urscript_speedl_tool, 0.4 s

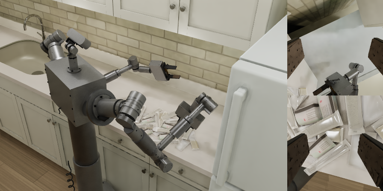R 224 1171 1399, -22 92 33, 75 37 -54, 59. L 202 998 1714, 85 -19 -49, -34 -91 -25, 78. Camera 1275, 0 56 83, 100 0 0

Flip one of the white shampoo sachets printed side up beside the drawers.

speedl(in_tool([-0.157, 0.071, 0.006, -0.95, -0.34, 0.12]), a=5) # right
rq_move(62) # right
speedl(in_tool([0.000, 0.000, 0.000, 0.00, 0.00, 0.00]), a=5) # left
rq_move(0) # left
